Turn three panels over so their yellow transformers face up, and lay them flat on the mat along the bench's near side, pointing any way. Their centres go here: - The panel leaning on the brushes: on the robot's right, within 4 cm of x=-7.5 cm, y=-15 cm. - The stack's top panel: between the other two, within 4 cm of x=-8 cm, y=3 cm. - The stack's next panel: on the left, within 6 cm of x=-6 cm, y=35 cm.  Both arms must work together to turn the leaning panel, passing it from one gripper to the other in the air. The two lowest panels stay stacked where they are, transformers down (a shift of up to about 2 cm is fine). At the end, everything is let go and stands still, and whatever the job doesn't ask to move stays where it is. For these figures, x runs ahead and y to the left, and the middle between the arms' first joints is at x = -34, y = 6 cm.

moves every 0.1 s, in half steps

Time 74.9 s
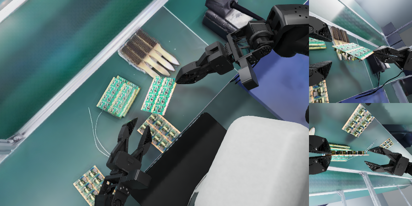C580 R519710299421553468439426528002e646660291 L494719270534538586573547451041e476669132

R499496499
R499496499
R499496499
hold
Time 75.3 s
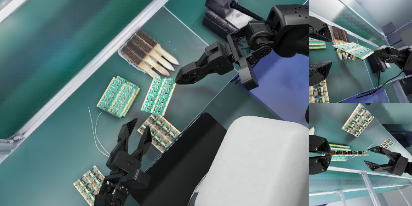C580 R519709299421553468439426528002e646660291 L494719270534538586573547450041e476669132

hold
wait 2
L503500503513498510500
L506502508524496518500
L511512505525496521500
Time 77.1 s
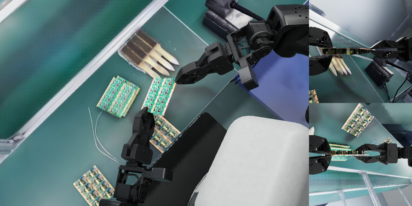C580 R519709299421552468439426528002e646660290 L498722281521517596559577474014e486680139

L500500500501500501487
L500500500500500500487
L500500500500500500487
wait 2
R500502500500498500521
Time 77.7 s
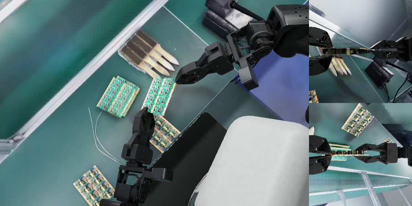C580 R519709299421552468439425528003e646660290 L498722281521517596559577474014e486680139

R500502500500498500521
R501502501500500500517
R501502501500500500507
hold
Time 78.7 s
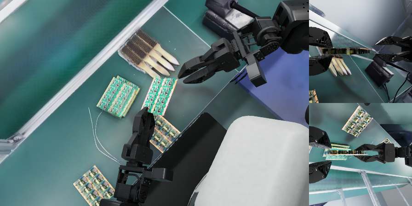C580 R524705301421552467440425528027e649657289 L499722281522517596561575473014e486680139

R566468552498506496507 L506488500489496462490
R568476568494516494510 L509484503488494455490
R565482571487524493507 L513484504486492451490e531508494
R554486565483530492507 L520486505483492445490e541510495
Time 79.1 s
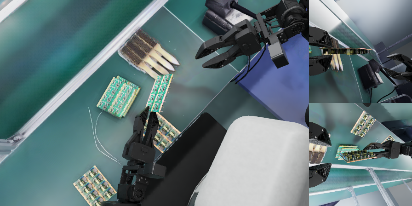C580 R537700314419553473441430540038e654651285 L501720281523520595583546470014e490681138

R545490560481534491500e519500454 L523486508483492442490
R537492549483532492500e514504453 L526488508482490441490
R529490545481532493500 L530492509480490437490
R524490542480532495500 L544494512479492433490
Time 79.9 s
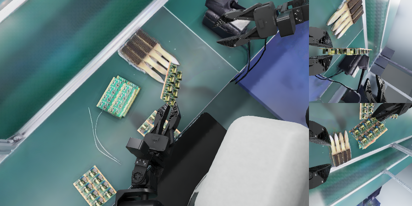C580 R548698334417556498466453581041e659651272 L520721286534526590584449483014e508687144

R511492538482532499505 L570504522473494436490e570522548
R509496537480532500500 L568506521473492438490e572518549
R508496541482534499500e494518489 L566512521470488438490
R502494521490518499500e494516492 L558522517469486440490
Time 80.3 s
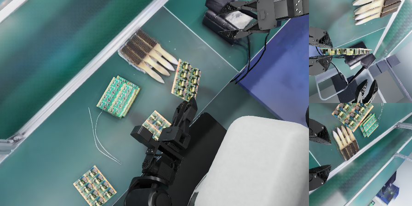C580 R550698341419558509485465593045e659652270 L535723290541528587553415503014e522691154

R496490504 L553526517467482441490e560500538
R499496499 L540542513469482448490e540498527
L537556508473484455490
L530558506478486462490
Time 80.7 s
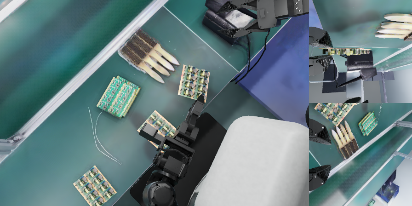C580 R550697342419558509486465593045e658653270 L543733292540532586518405527014e532691160

L524552507481488468490e499502510
L511530503490494485490e490504502
L508508500
L503496500
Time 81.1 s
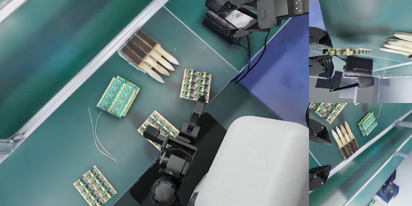C580 R550697342419558509486465593045e658653269 L545738293540534585508406534014e532691161

L501496501
L501496501
L501496501
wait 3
L500510500
L500520500
L501528499
L501526499e459508491
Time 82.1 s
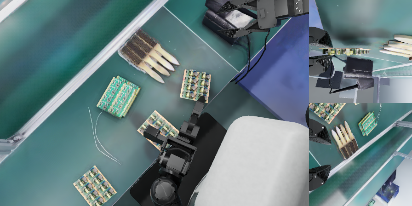C580 R550697342419558509486465593045e658653269 L545741293540533586507406533014e530691161

L501524499e449510490
L506526494
L507522496490504507514
L501524496483502515506
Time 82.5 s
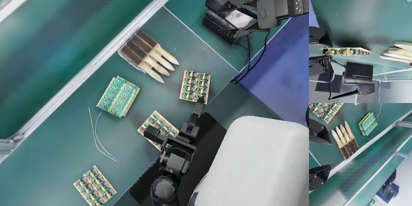C580 R550697342419558509486465593045e658653269 L545746292540539583511408537018e524692160

L500522497485502516508e474502495
L503514500488502513500e465504497
L506518497488504513505
L506514500492502509500
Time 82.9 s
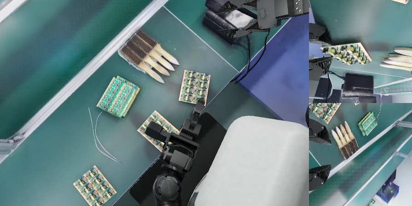C580 R550697342419558509486465593045e658653269 L545750292536550579520413546024e520693160

L498506496496500504506e474502495
L494500489499500501505e463500487
L492500476499502501506
L491496472
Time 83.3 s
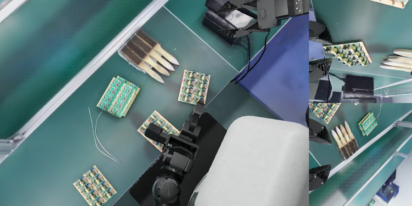C580 R550697342419558509486465593045e658653269 L544750289536551578521414546031e516693158

L488490472
L485486469e474492467
L484468471500500503505e471490464
L484456471500504506505
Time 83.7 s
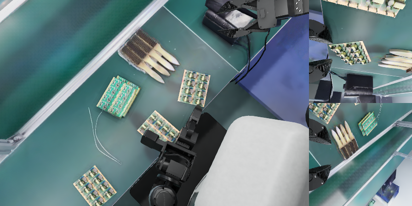C580 R550697342419558509486465593045e658653269 L541745284536551578522414546034e511691151

L484438474503504506507
L478434471504504507505
L477428469504506510506
L475428471505508513500
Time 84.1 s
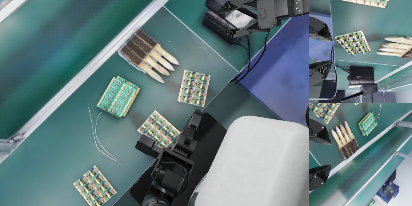C580 R550697342419558509486465593045e658653269 L537731278536551578529414543041e507688144

L477430475506508514505
L478436476506508514500
L487464485503504508500
L494490494e507498496
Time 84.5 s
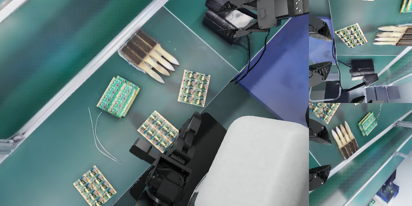C580 R550697342419558509486465593045e658653269 L534720275536551578537415539044e503685141

L500504497e511502500
hold
L496502499
L496502499
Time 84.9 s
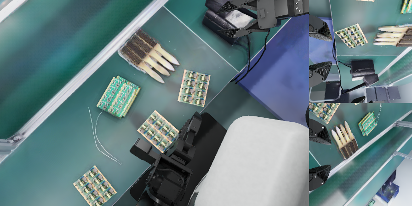C580 R550697342419558509486465593045e658653269 L534720275535551578537416539044e504686141

hold
hold
hold
hold
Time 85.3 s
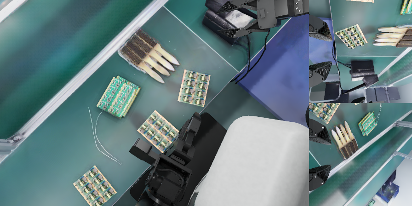C580 R550697342419558509486465593045e658653269 L534721275535552578537416539044e504685140

hold
hold
hold
hold
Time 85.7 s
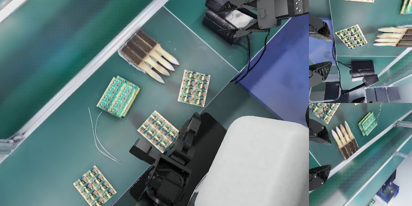C580 R550697342419558509486465593045e658653269 L534721274535552578537416539044e504685140

hold
hold
hold
hold
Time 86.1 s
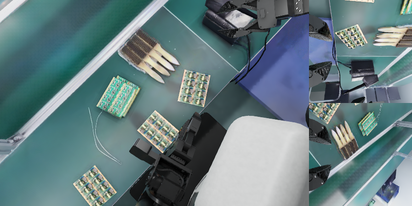C580 R550697342419558509486465593045e658653269 L534721274535552578537416539044e504685140

done
